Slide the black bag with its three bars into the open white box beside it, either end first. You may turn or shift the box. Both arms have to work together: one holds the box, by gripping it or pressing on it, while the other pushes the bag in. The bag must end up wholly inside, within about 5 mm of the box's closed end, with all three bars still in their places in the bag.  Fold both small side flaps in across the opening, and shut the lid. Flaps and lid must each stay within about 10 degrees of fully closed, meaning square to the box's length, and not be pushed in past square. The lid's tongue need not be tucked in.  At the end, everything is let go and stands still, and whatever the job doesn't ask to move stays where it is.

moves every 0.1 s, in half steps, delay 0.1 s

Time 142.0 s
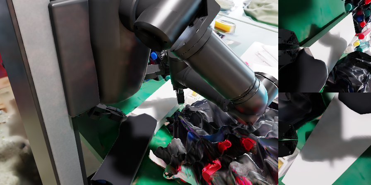C535 R544667469515597520513478597000e565599379 L489675459578556528534498406002e379591478

R492526498501558519500 L504500507
R492530500499514506500 L504500509
R497528497 L504500509
R495520503 L504500509
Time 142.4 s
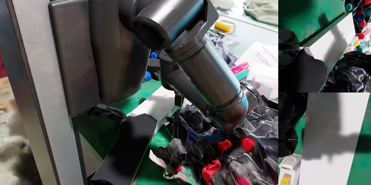C535 R543672469512598517539480590000e558606381 L489675459578556528534498406002e379591478

R496512501 L504500509
R496504499 L504500509
L504500507
L504500507
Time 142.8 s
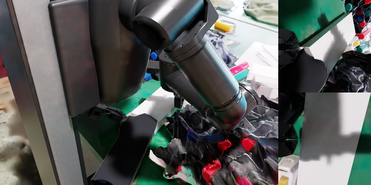C535 R543674469512598517539480590000e557606382 L489675459578556528534498406002e379591478

L504500509
L504500509
L504500509
L504500509
L504500509
L504500507
L504500507
L504500509
L504500509
R493500504 L504500509
R485500509 L504500509
R486502507 L504500509
R491502504500496500500 L504500507
R486502507500490500500 L504500507
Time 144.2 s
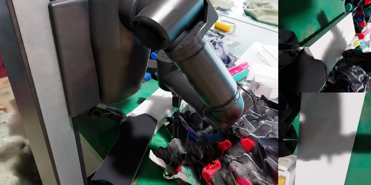C535 R541673470512598517539480590000e556606383 L489675459578556528534498406002e379591478

R482502508500486500500 L504500509
R477502511500484502500e514490512 L504500507
R474502504500484502500e516488512 L504500507
R473502501498484501500 L504500507
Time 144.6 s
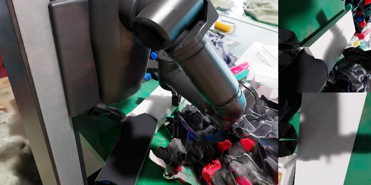C535 R541673473512597519532478592000e558605384 L489675459578556528535498406002e379591478

R469502500497484503500 L504500507
R467504500497484503500 L506500508
R468506498497484503500 L506500508
R468506496497484505500 L506500508
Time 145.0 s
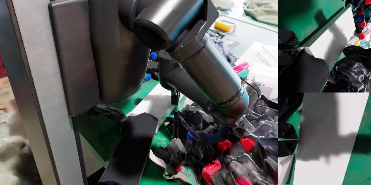C535 R539673475511597520525477594000e560604385 L489675459578556528535498406002e379591478

R467506494497486505500 L506500508
R467506494497488505500 L506500508
R465506493497488505500 L506500508
R465506493497490505500 L506500508
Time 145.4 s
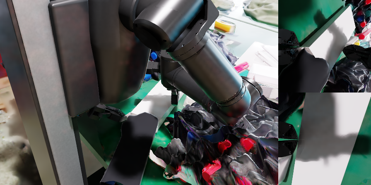C535 R539673475511597521521478595000e560603385 L489675459578556528535498406002e379591478

R465506491497492505500 L506500508
R465506491497492505500 L506500508
R465506491497492505500 L506500508
R465506491497492505500 L506500508
R465506491497492505500 L506500508
R465506491497492505500 L506500508
R465506491497492505500 L506500508
R465506491497492505500 L506500508
R465506491497494505500 L506500508
R465506491497494505500 L506500508
R465506491497492505500 L506500508
R465506491497492505500 L506500508
R466506496497492505500 L506500508
R467506500497490505500 L506500508
R470506505497488505500 L506500508
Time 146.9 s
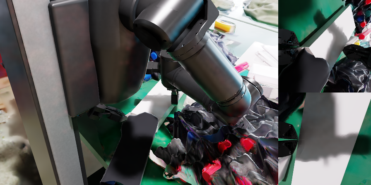C535 R539673475510597520519478596000e561603385 L489675459578556528535498406002e379591478

R470506511497486505500 L506500508
R471504516499488506500 L506500508
R472504520501488504500 L506500508
R473504524501488502500 L506500508
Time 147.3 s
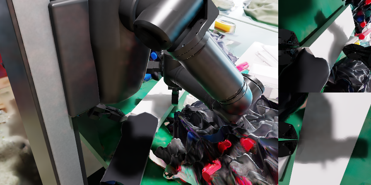C535 R539673475508598518516481597000e562602386 L489675459578556528535498406002e379591478

R500500500500500500500 L506500508
R500500500 L506500508
R494504492 L506500508
R499502489 L506500508
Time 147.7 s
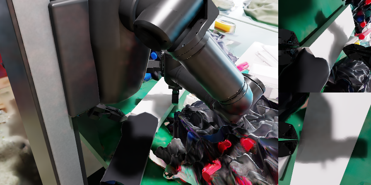C535 R539672475508598519516480597000e562602386 L489675459578556528535498406002e379591478

R500504492 L506500508
R503502497 L506500508
R503502497 L506500508
R505502495 L506500508502500500514
R508502494 L506500508502500500512
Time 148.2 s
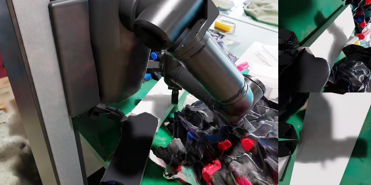C535 R539672474508598518516480597000e562602385 L489676458578556527534498406003e379591478

R505500497 L508498510502498499510
L507496512
L504498509
L500498508
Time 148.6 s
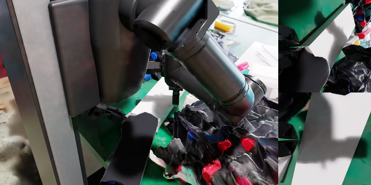C535 R539672474508598518516481597000e562602384 L489676459578556528535498406013e379591478

L501498504
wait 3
R497500503 L498500500
R492500506 L496500499
R493500504
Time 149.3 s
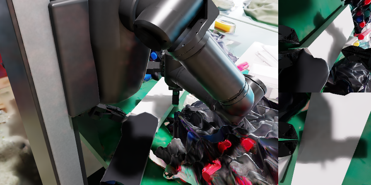C535 R539672474508598518516480597000e562602385 L490675459578555528535499406013e379591478

R495500503498498500500 L497502497
R497500503 L494502499
R494498507500496500500 L495500497
R492498506500494500500 L495500497
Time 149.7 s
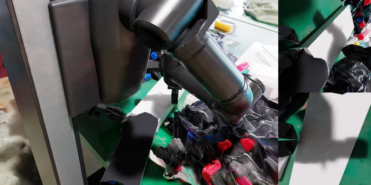C535 R538672475508598518515481597000e562602386 L489675459578555529535499406013e379591478

R492498508 L497500497
R491498510500496500500 L495500497
R489498510e507492514 L495498497
R489498512502494500500e507492512 L495500497
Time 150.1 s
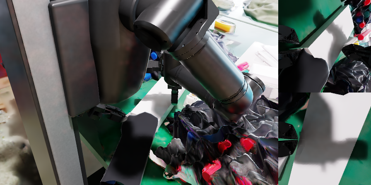C535 R538672475508598517513482598000e562602387 L488675459578555529535499406013e378591478

R486498513502492500500 L497500497
R487498509 L497498497
R489498510502496500500 L497498495
R487500511502494500500 L495498495
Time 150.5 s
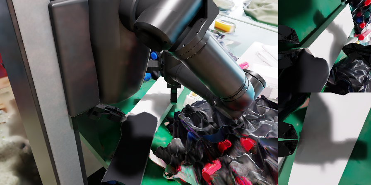C535 R537672477507598518510481598000e563601388 L488675459578556529535499406013e378590478

R489500510 L497498497
R487500509
R485500511502494500500 L499498498
R485500511502494500500
